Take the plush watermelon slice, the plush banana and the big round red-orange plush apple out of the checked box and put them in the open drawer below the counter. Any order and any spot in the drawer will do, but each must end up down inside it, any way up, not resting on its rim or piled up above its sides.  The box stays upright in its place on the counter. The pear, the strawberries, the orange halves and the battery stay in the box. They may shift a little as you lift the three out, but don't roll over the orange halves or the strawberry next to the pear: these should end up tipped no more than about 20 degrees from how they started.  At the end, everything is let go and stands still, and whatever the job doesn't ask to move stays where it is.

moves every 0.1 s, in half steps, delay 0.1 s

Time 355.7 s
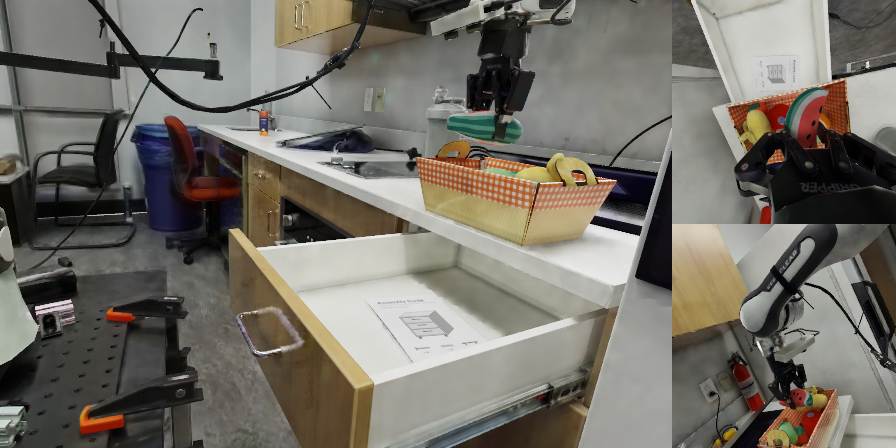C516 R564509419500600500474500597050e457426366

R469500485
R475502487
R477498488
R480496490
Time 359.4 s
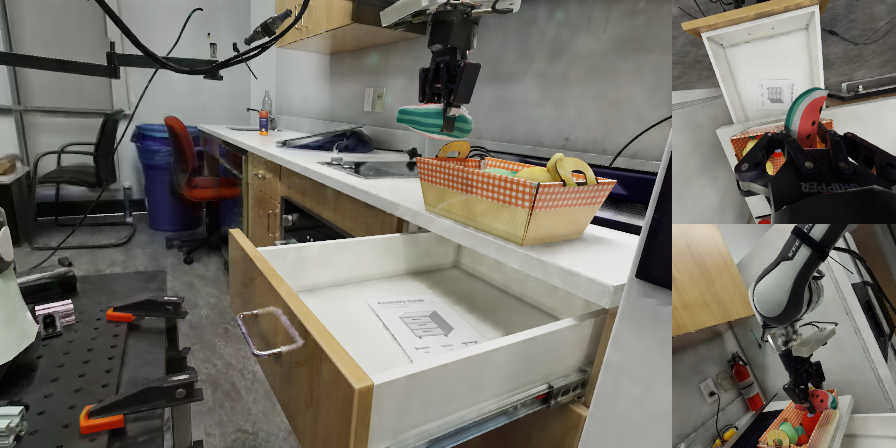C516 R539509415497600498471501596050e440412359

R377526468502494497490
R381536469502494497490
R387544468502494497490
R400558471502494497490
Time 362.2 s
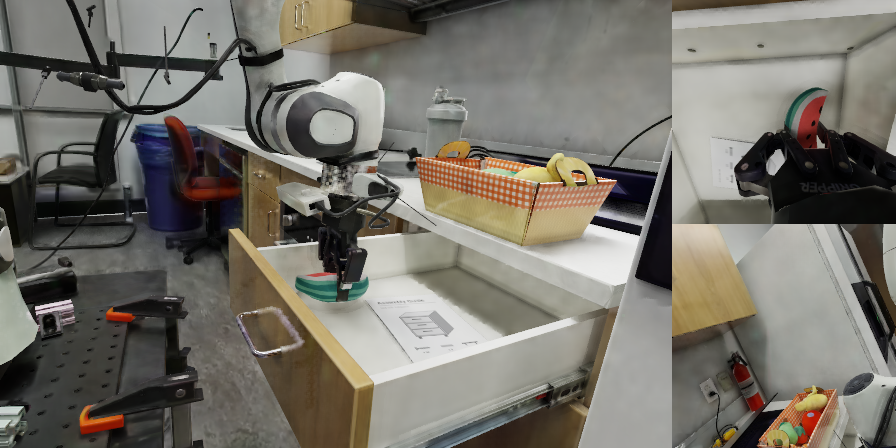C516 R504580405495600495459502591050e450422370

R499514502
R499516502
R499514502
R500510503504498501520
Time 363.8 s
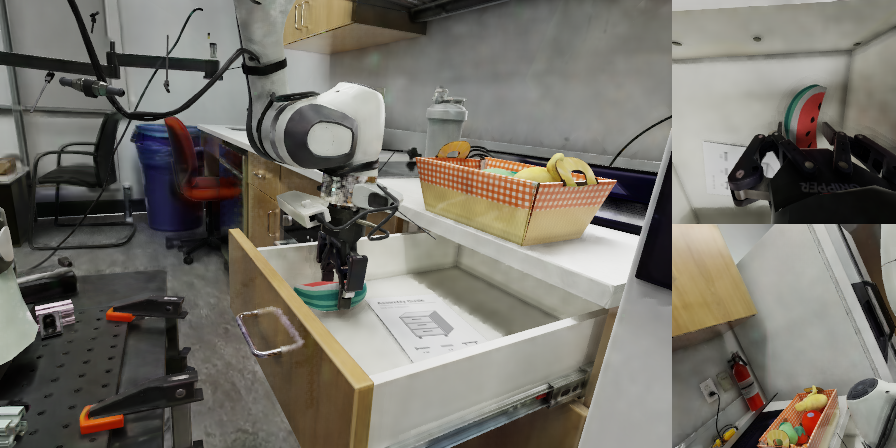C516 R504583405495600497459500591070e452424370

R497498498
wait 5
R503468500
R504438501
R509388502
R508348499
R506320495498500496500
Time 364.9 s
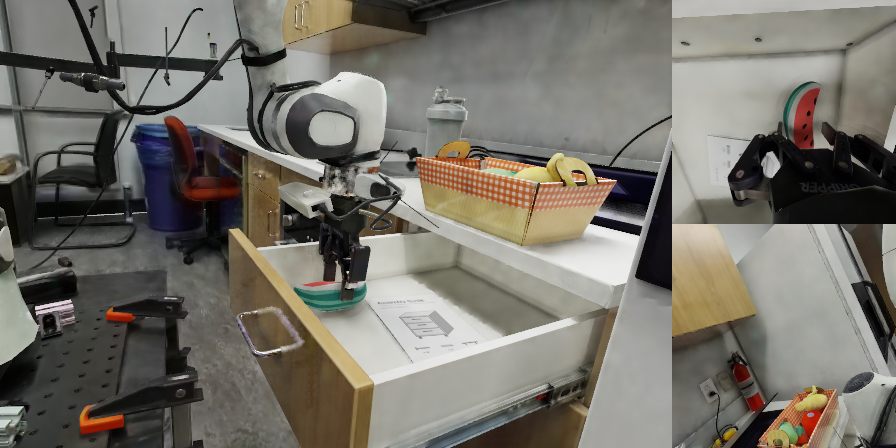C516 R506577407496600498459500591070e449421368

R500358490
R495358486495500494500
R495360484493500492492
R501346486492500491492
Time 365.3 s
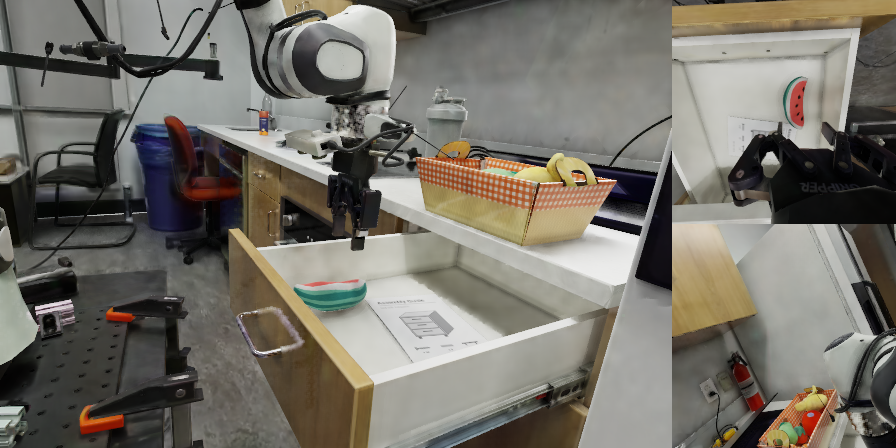C516 R508553408498600499458500591069e436410359

R515332486491502488493
R526324485492502487500
R553330482492504487500
R574340480492504487500
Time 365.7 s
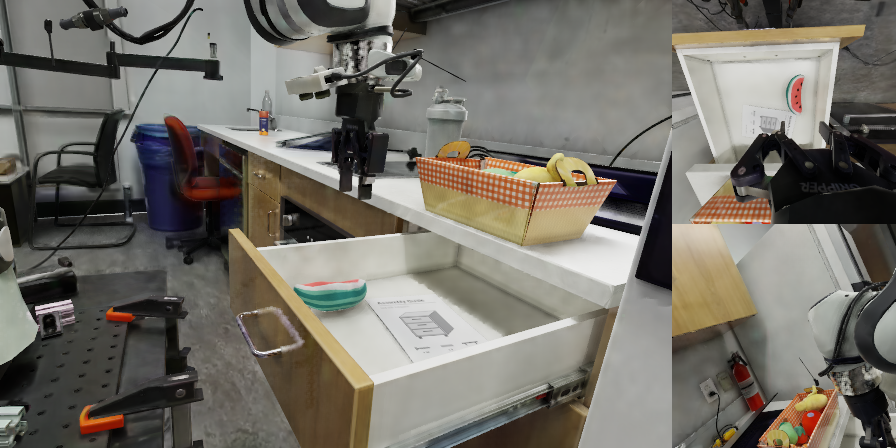C516 R511530407504600498457503590062e425405351

R589376477491504488500
R597410477492504491500
R598438478490504493500
R604460477489502494500
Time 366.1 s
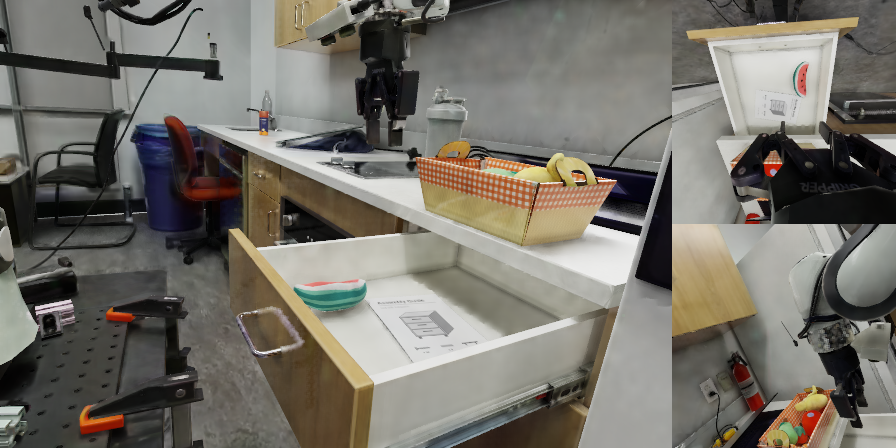C516 R522513405510600499460505591062e422404348

R611476478489500494500
R617484480489500494500
R620494479489500494500
R623500479489500494500
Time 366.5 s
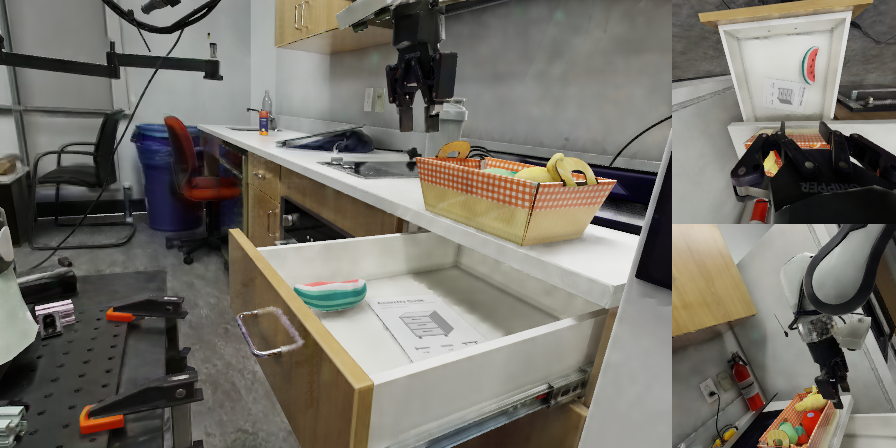C516 R536509403513599498460507592062e427405350

R623502479489500494500
R623506479489500494500
R619506481489500494500
R609506484491500496500
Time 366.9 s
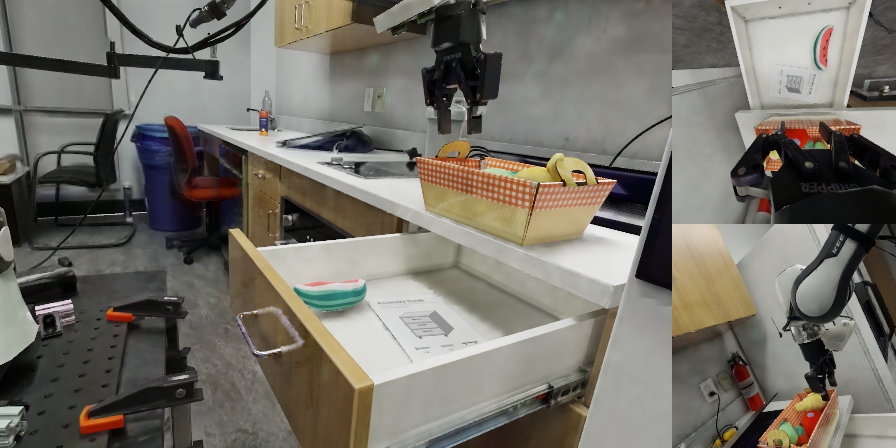C516 R550510400516599497461510592062e436409354

R594506487491498496500
R580504489491498498500
R566504492493500500500
R556502492493500500500
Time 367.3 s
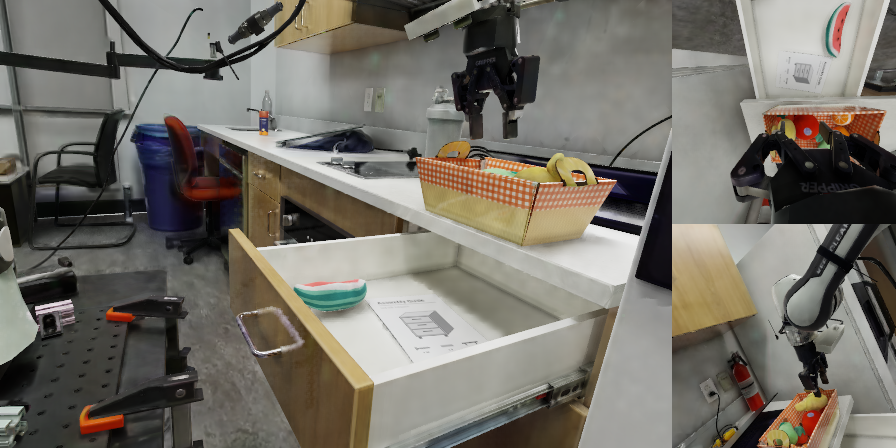C516 R560510398518598496461511591062e442412356

R548502493493500502500
R539502494493500502500
R536502495493500502500
R535502496
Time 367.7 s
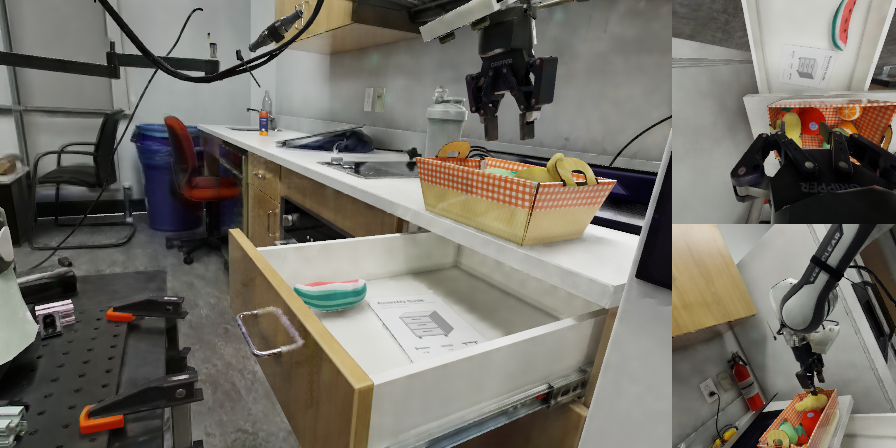C516 R565510397519598495461512591062e445414358

R534504495
R529504494
R524504495
R518504496
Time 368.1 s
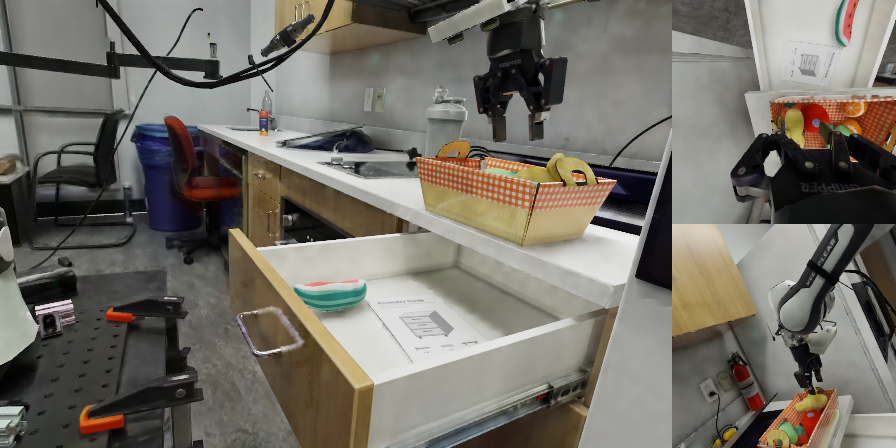C516 R568510397519598494461513591062e447416358

R514502498
R511502498
R511502498
R511502498
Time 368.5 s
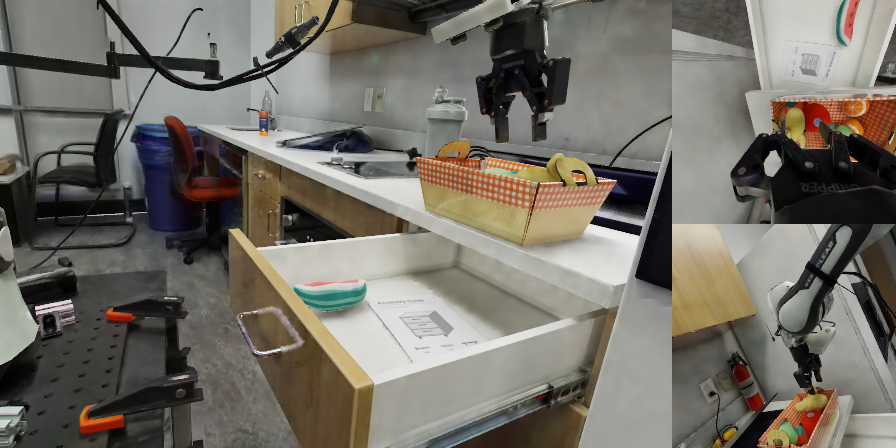C516 R569510397519598494461513591062e448416359

R508502499
R506502499
hold
hold
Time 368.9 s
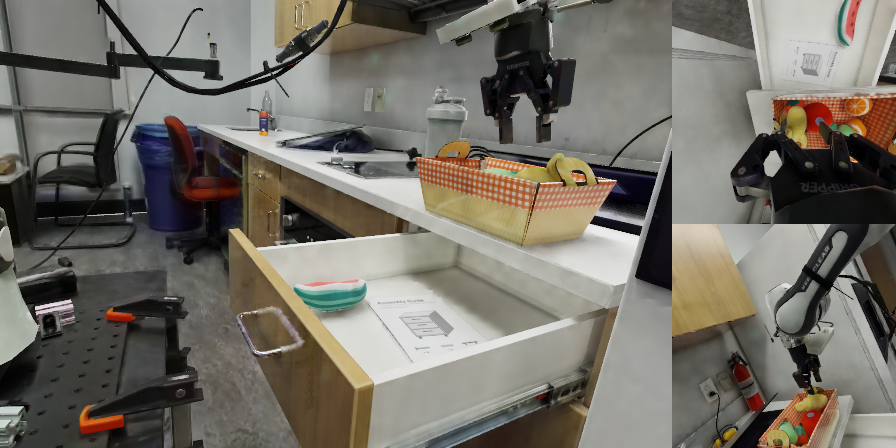C516 R570511397518598493461514591062e450417360

R497498500
R496498499
R496498499
R496498499
R497498498
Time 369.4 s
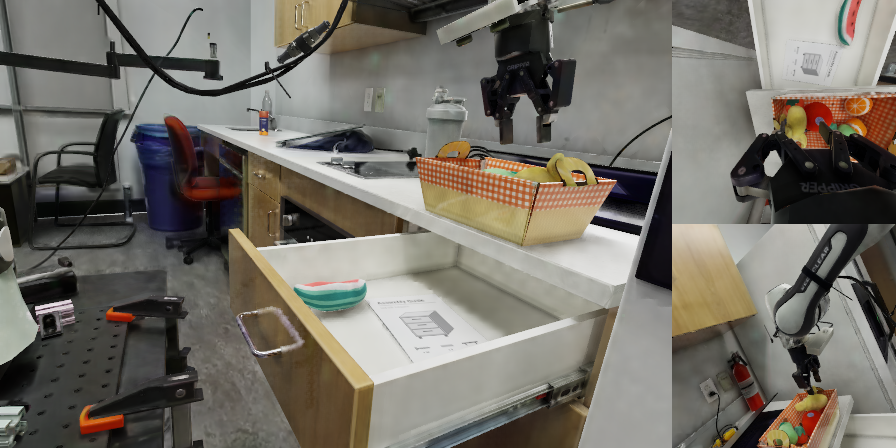C516 R570511397518598492461514591062e450418360

R497498498
R497498498
R497498498
R497498498
R497498498
R497498498
R497498498
R497498498
R496498499
R496498499
R496500499
R496502499
R496502499
R496502499
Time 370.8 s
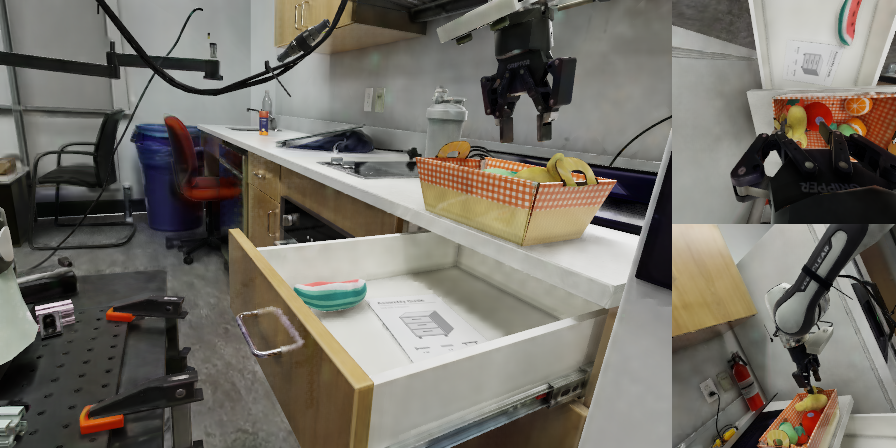C516 R570511397518598492461514591062e450417360

hold
hold
hold
hold
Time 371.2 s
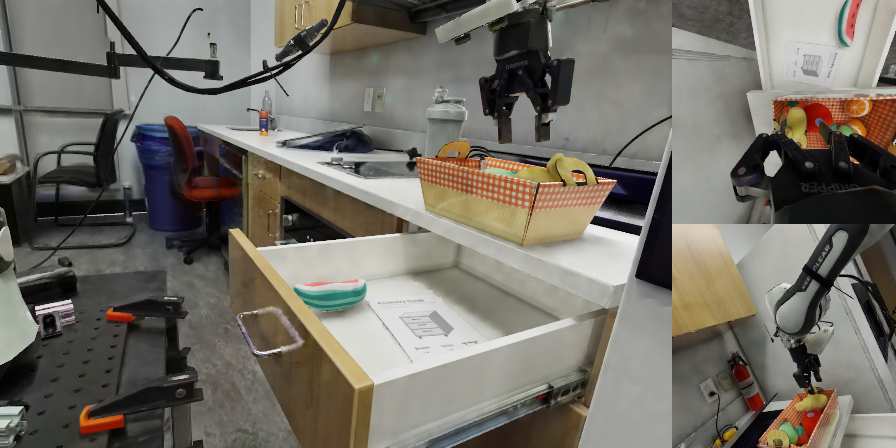C516 R569511397518598492461514591062e449417360

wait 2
R507528500
R513550500
R516558499
R521562498
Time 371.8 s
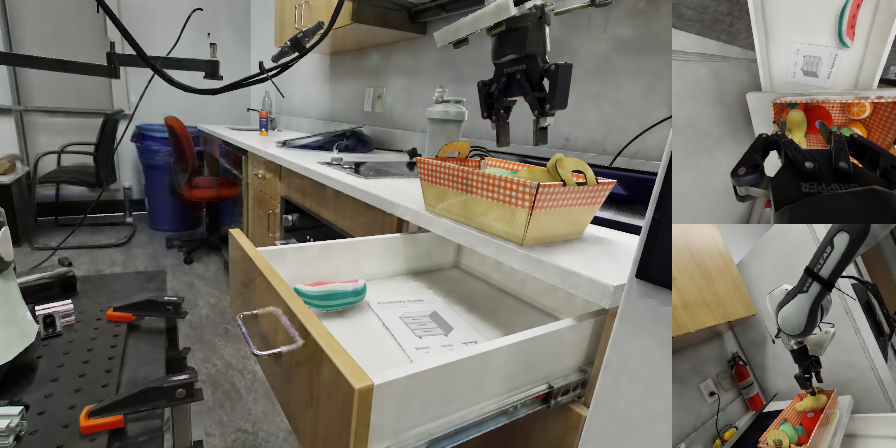C516 R569514396517598492460514591062e450418360

R526560499
R526552499
R526546499
R524538501
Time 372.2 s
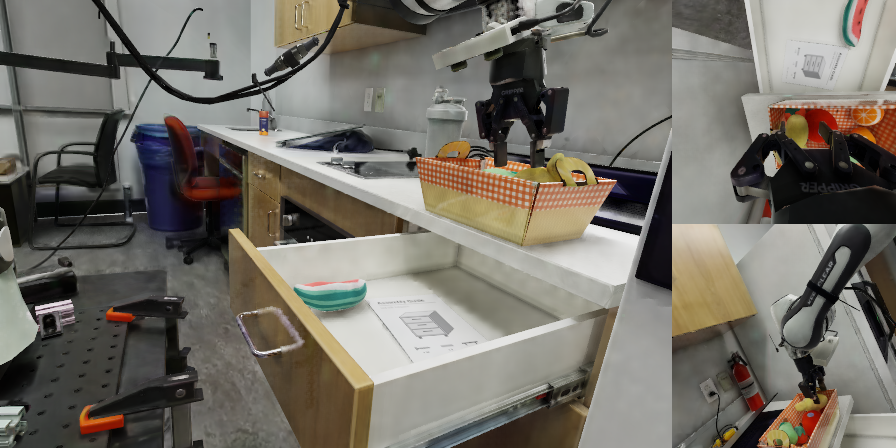C516 R570521396517598492460515590062e452419361

R523528499
R523526499
R523526499
R523528499
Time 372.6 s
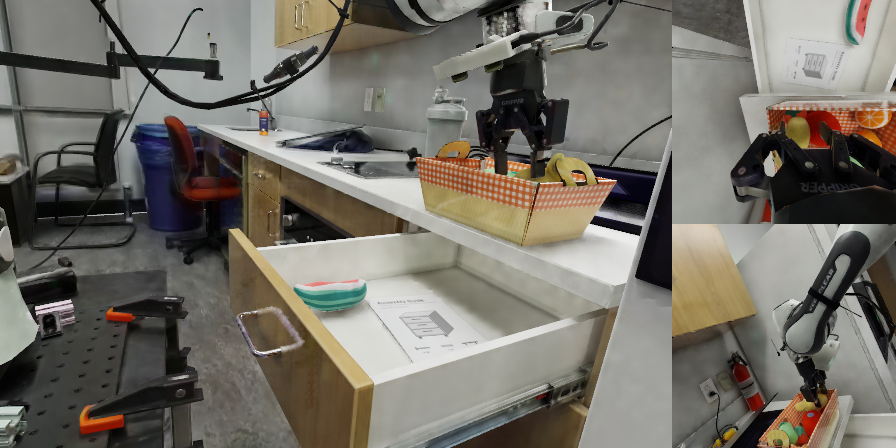C516 R570524396517598492460515590062e453420361

R522532501
R522528501
R519522501
R519516501
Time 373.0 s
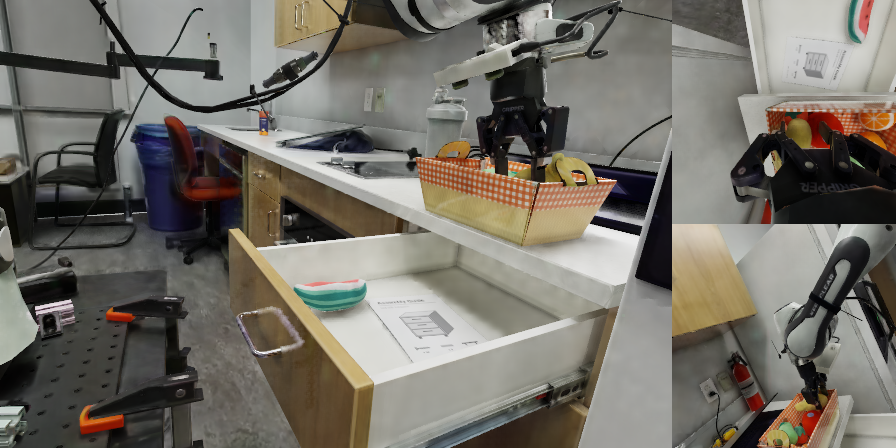C516 R571526396517598492460515590062e454421362

R519512501
R519512501
R519512501
R516510502
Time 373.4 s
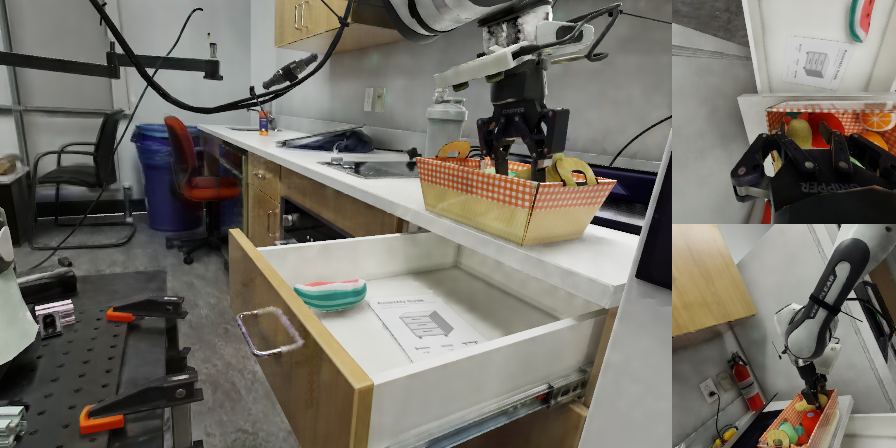C516 R571526396518598492460515590062e454421362

R513508502
R511504506
R508500506
R505498506
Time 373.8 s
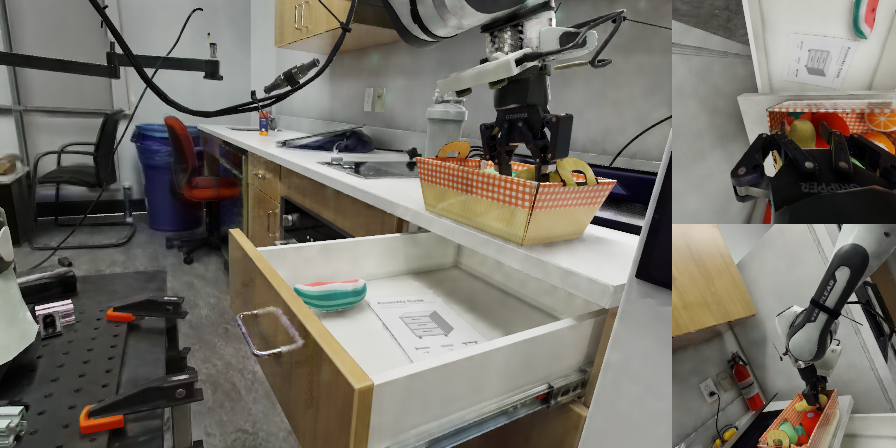C516 R573528395518598492461515591062e455422362

R501498506
R498498503
R496498502
R494500501
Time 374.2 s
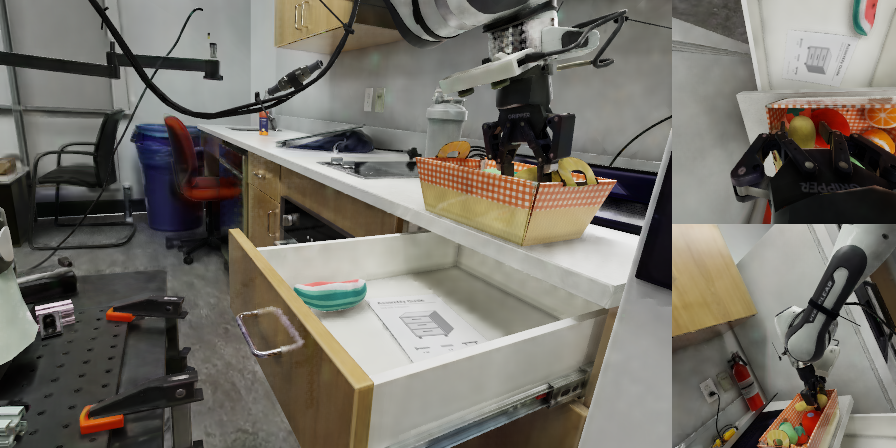C516 R573528396519598492461515591062e456423362

R496500499
R496500499
R496500499
R496500499
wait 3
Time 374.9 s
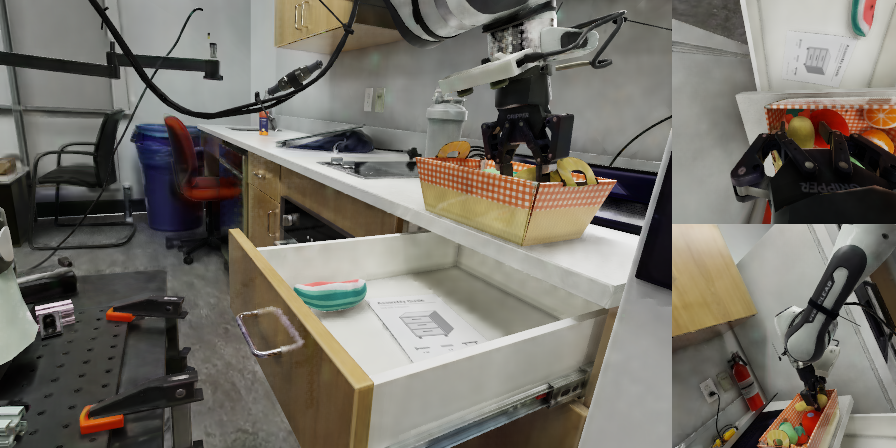C516 R573528396518598492461514591062e456423362

hold
R498498499500500500460
R500498500500500500460
R500498500500500500460
R500498500500500500460
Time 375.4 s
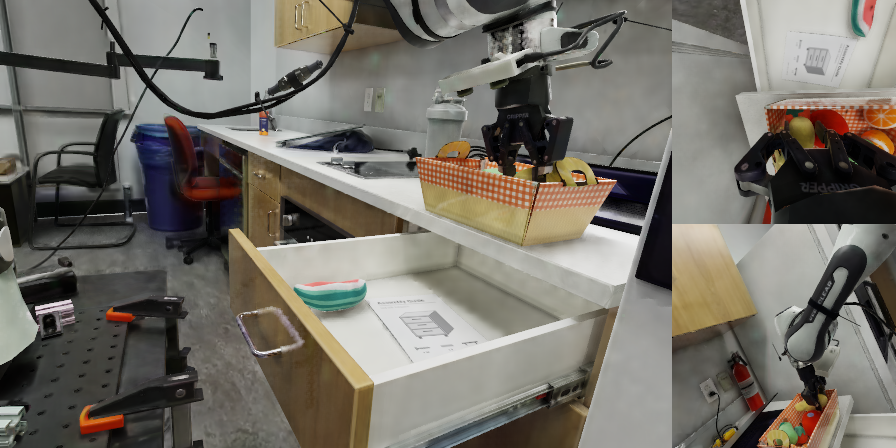C516 R573528396518598492461514591040e456423362

R498498499500498500460
R498500499500498500463
R498500499500498500463
R498500499500498500463
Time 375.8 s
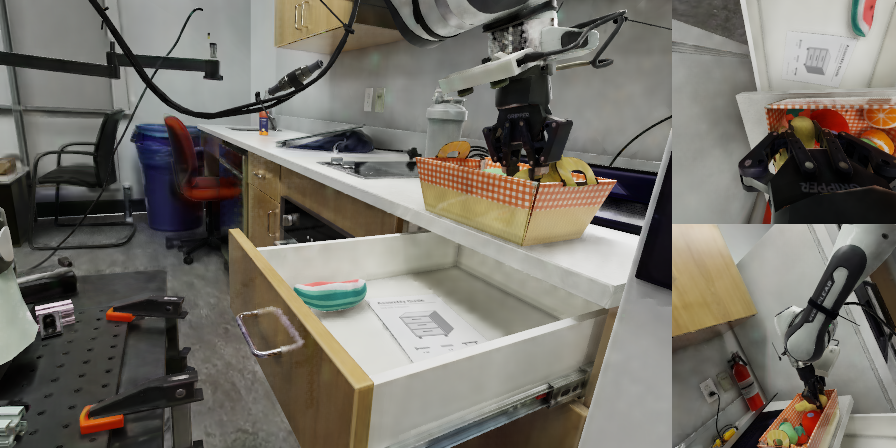C516 R573528396518598492461514591037e456423362

hold
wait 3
R499482504492500494490
R498464509481500489490
R499432514472500484490
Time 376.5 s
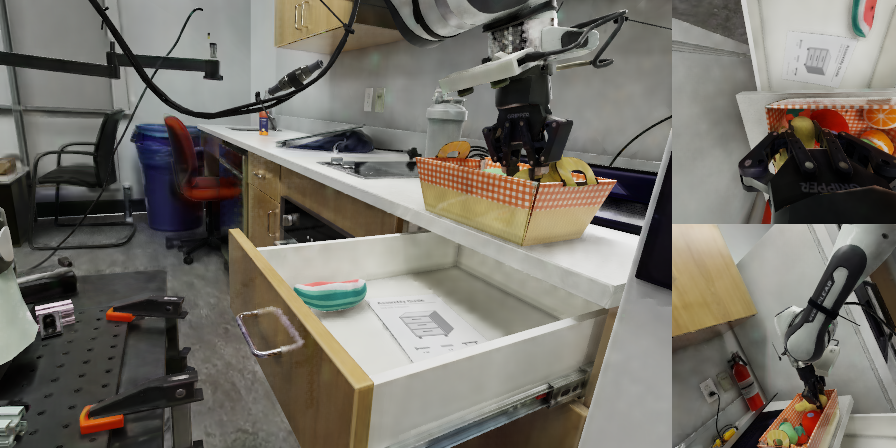C516 R573527396519598491460516590037e455422363

R498404516466502482490
R489368512474504485490
R483346503484506488490
R472352484492506491490
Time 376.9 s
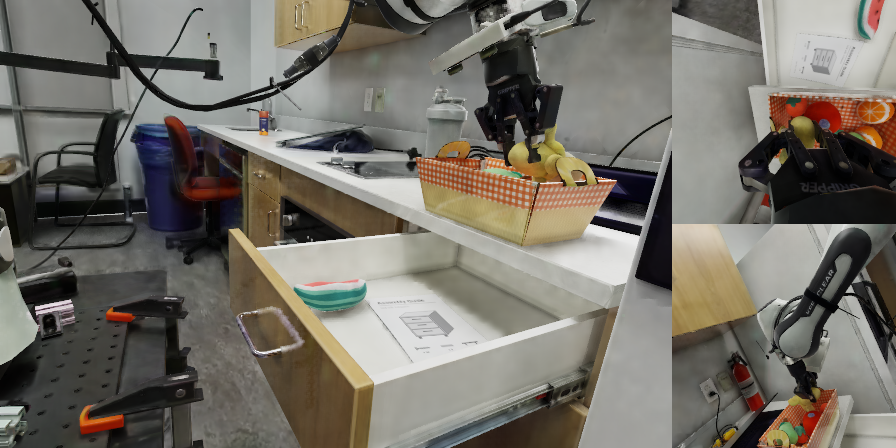C516 R571512400525595480459529586036e450419364

R463370470493506492490
R470418470494506495490
R478460479495504496490
R488492486495504496490
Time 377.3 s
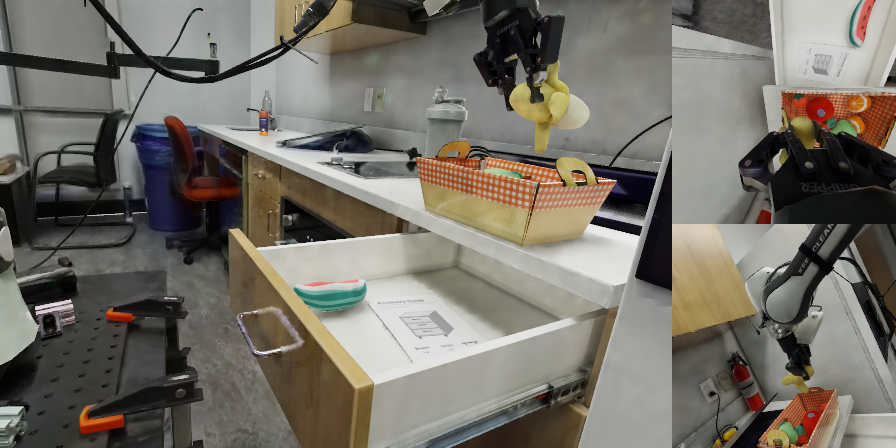C516 R568495398526594479461530587036e444415361

R493506490495502496490
R494508491495502496490
R496504492495502496490
R499500494496504495490
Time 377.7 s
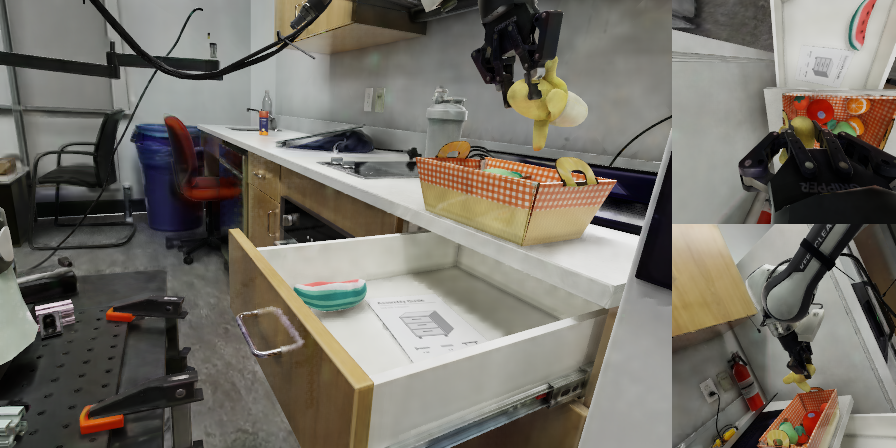C516 R567496397525594477461531587036e443414361

hold
R500496500
R500496500
hold
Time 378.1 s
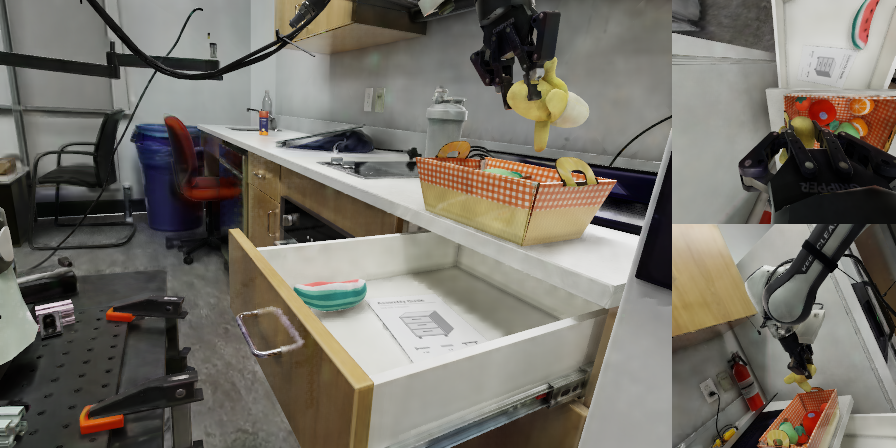C516 R567496397526593476463533587036e443414361

hold
hold
hold
hold
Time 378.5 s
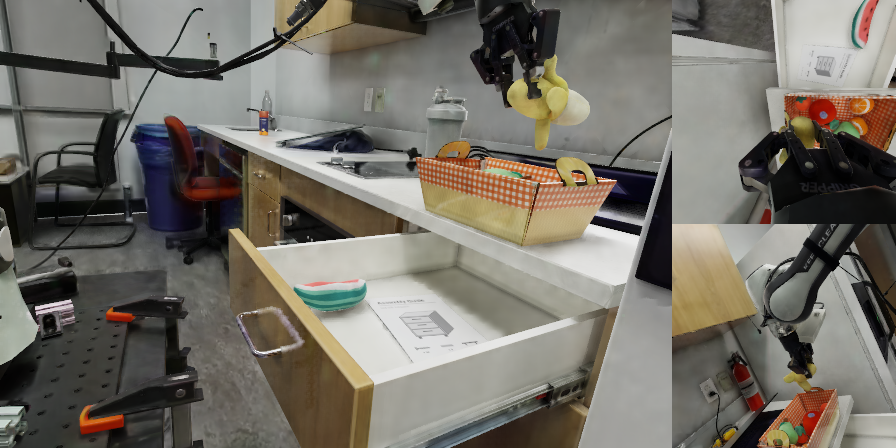C516 R567496397527593476463533587036e442413360

hold
R480500480502498501490
R457500461505498504490
R437500441505498506490
R422498430508498509490
R416496428510496510490
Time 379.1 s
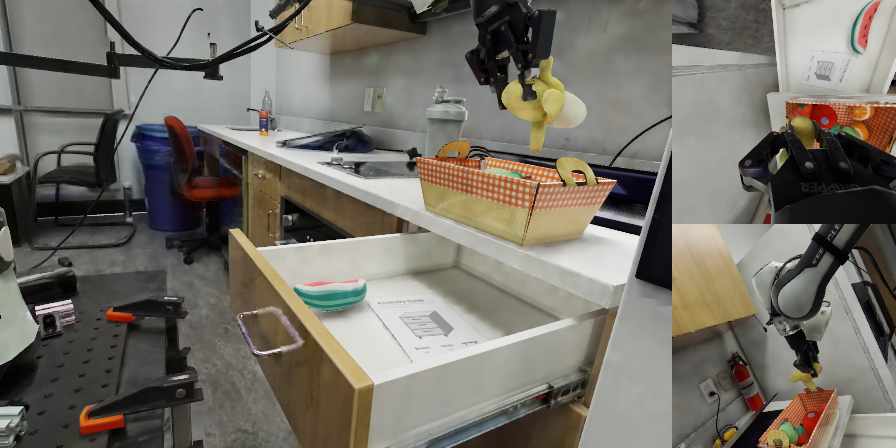C516 R561497391525594477464531588036e437410356

R414496429514494511490
R413504433516492512490
R413512436518492513490
R416516438518492513490
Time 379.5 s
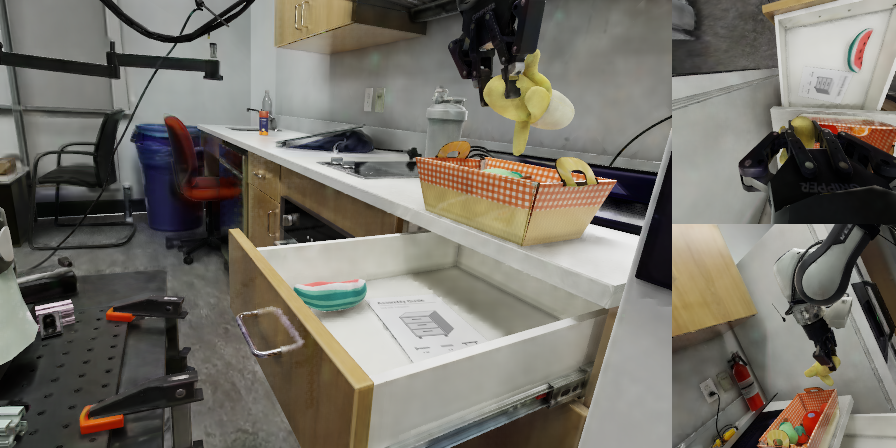C516 R550497380521596481462526589036e428406348

R422530445519492511490
R426540448519492511490
R431548452519494511490
R441560462519494511490
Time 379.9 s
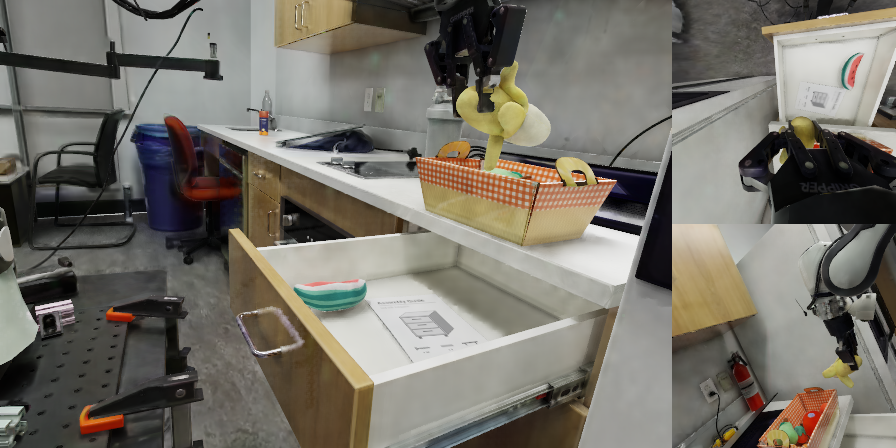C516 R539503371515598487459518589036e421403342

R451568469519494511490
R460574473519494511490
R473580480517494510490
R482582487517494510490
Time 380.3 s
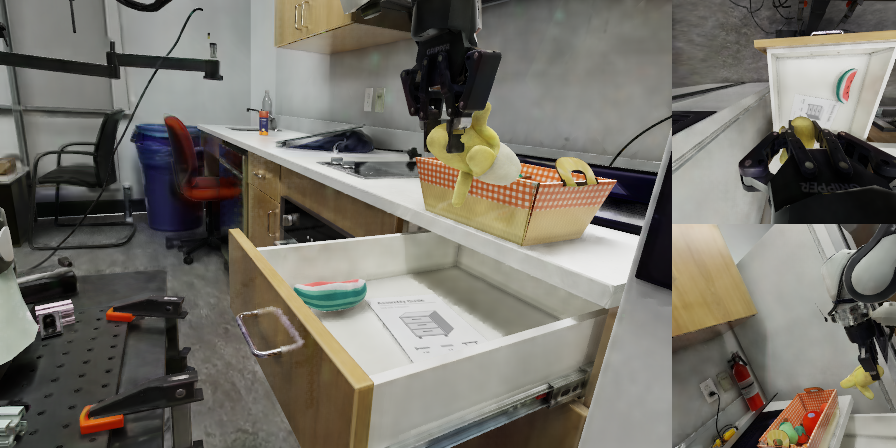C516 R530515366509599495457509590036e420403340

R492586491517496510490
R502592494517496510490
R509596494516496509490
R515598493513496510490
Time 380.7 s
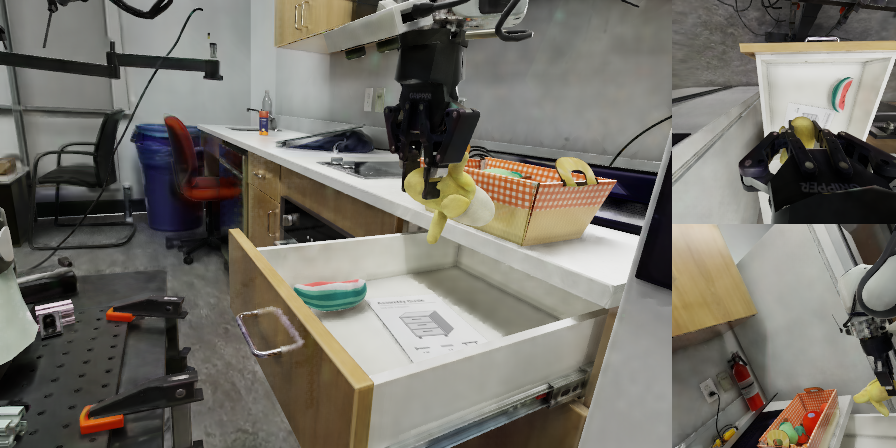C516 R526529365504600503456499590036e423404341

R516600492511496508490
R518600493508496506490
R518600493508496503490
R518600493506496502490
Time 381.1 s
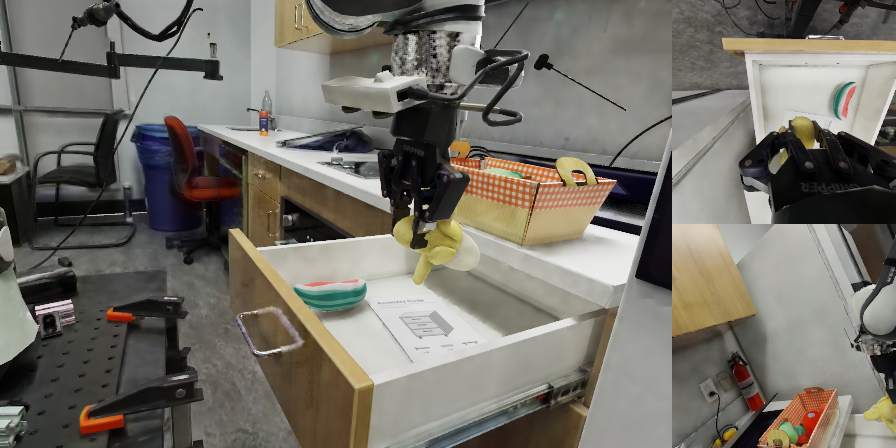C516 R524541364500600507455494589036e431406345

R516598495
R518590496
R520574497
R520562500
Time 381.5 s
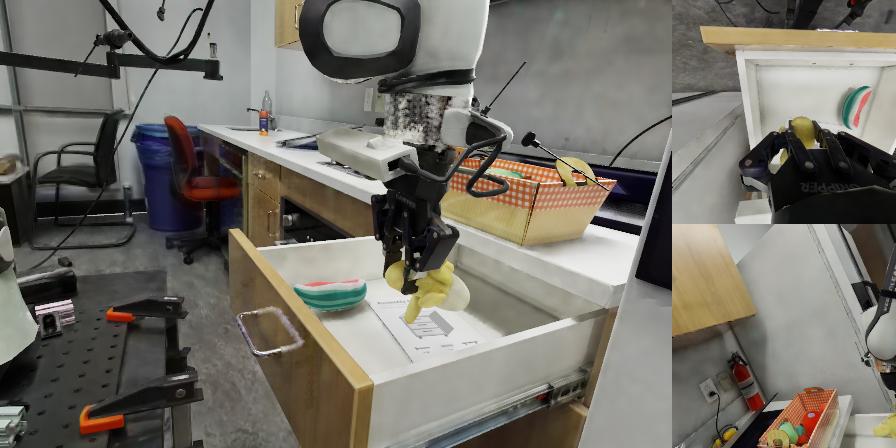C516 R523557363498600508455492589036e440410351

R522550501
R522542501
R523536502
R523532502
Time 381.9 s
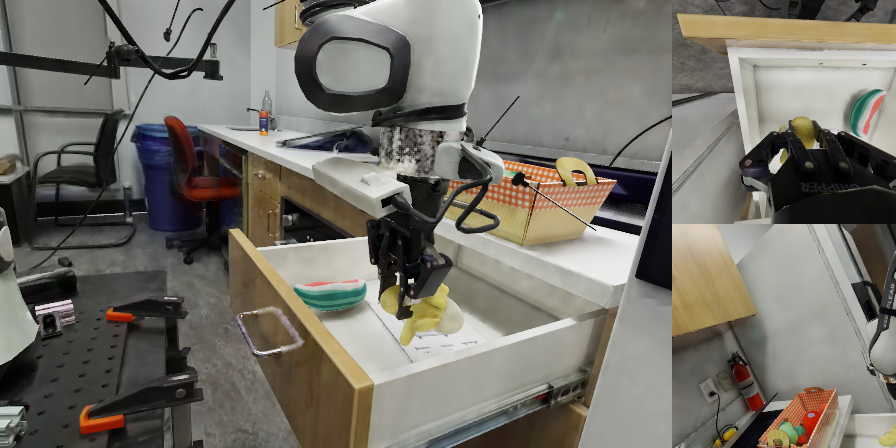C516 R522563362498600508455493589036e444413353

R525526503
R525524503
R525524503
R524524505
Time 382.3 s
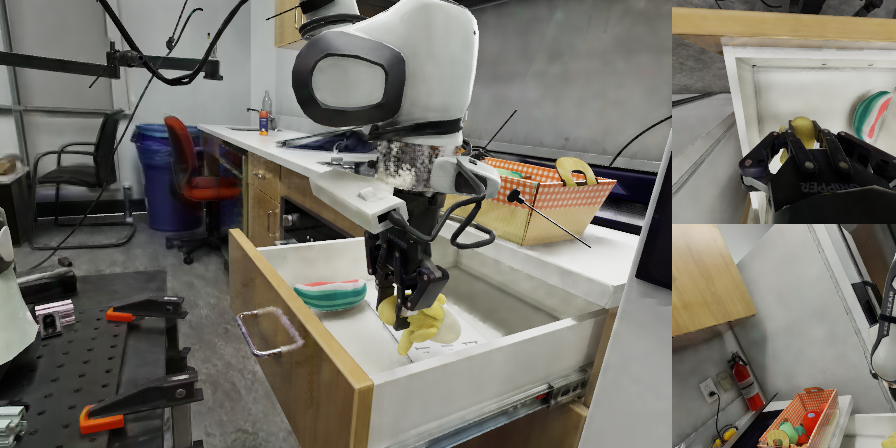C516 R522566362498600507455493589036e446414354

R525522506
R526518505504498498534
R526512505504498498534
R528508506504498498534
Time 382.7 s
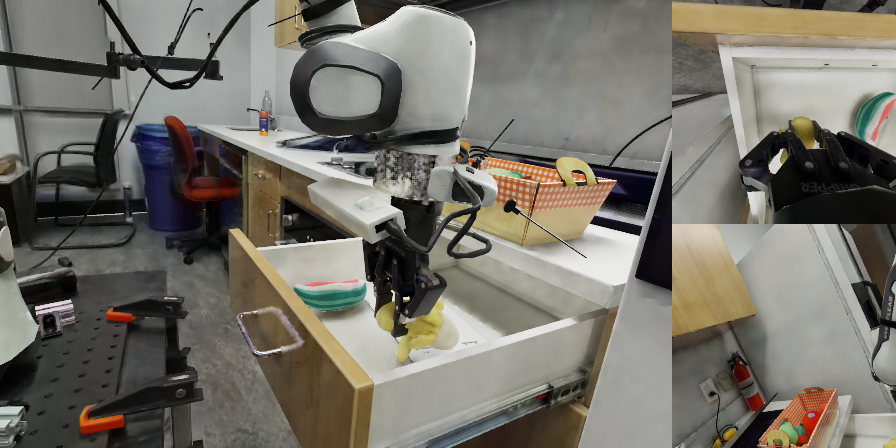C516 R521568362499600507455493589043e448415354

R528506506504498498527
R527506507504498498518
R524508505503498500509
R519508504
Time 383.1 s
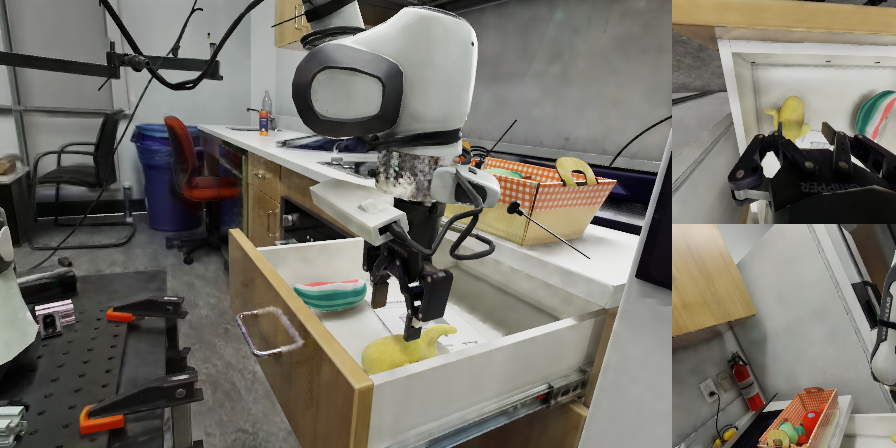C516 R523568362500600509454492588070e449415355

R512506501
R503504502
hold
R496496502
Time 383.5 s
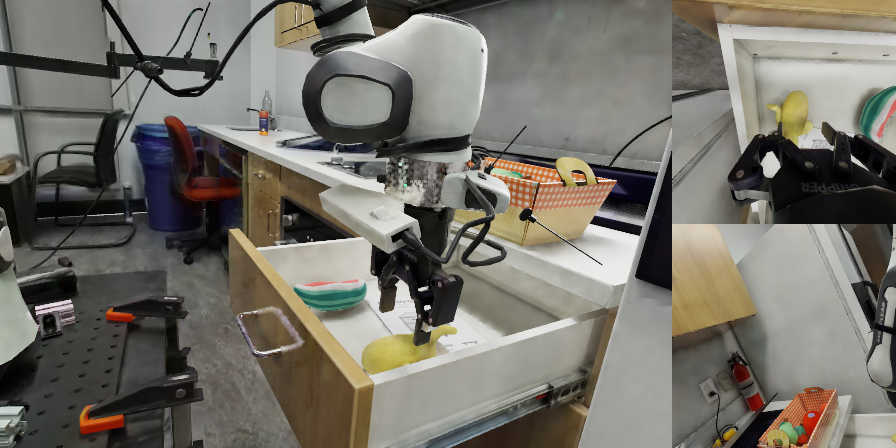C516 R525569362500600508454492588070e450417355

R494496501
R494494501
R496494499
R496494499
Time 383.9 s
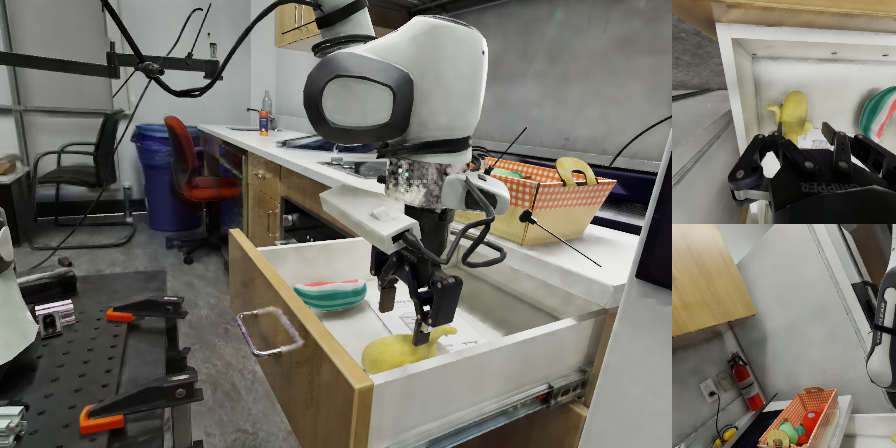C516 R525569362499600509454492588070e451417355

R497494500
R498494499
R498494499
R498494499
R498494499
R498496499
R497498498
R496500499
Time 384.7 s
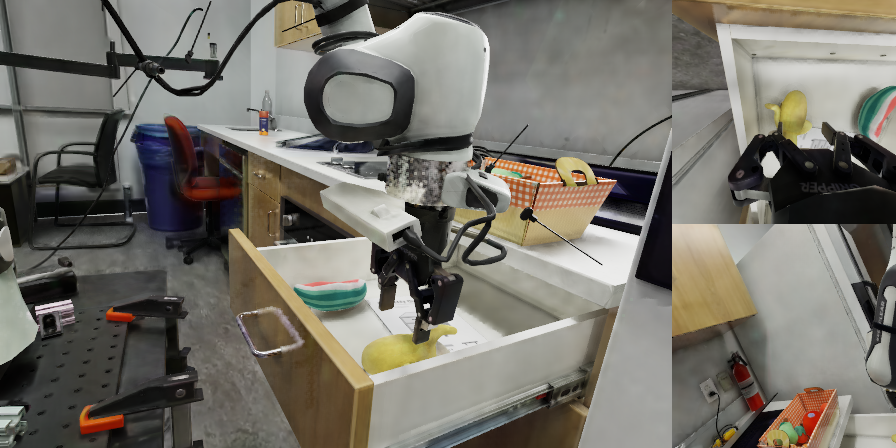C516 R525569363499600509454491588070e450417355

R496502499
R496502499
R496502499
R496502499
R496502499
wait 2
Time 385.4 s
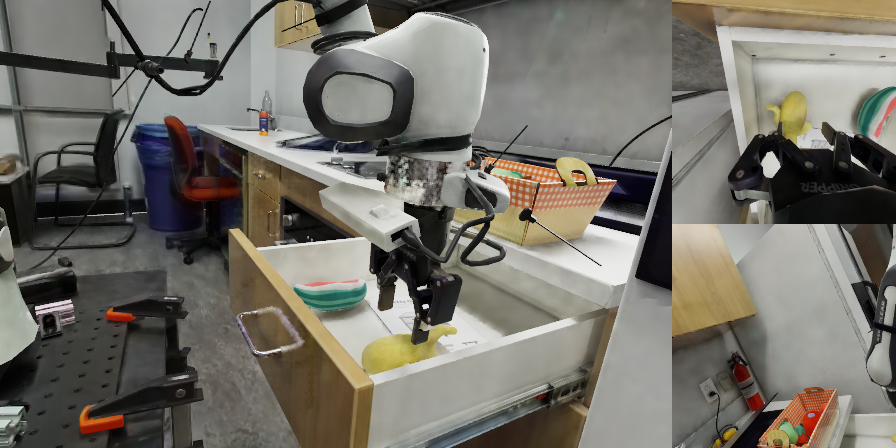C516 R525569362499600509454491588070e450416355

hold
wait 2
R506468502
R509438504
R512392507500498500500
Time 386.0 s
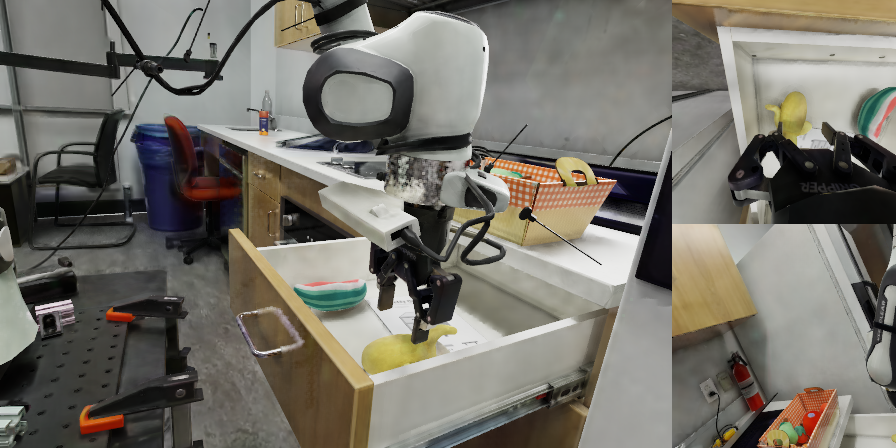C516 R525567362499600509453492588070e448415354

R512356511500494500500
R513332512502482501500
R515322513500470503500
R525324521500464503519
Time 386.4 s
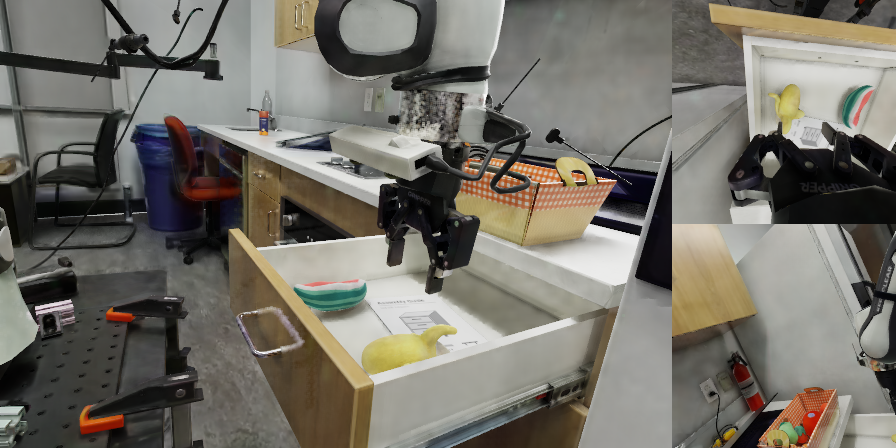C516 R527546364498600509445491583070e437409349

R537332527498458503519
R557352544498454503517
R576370559496452502507
R587408567496456502500
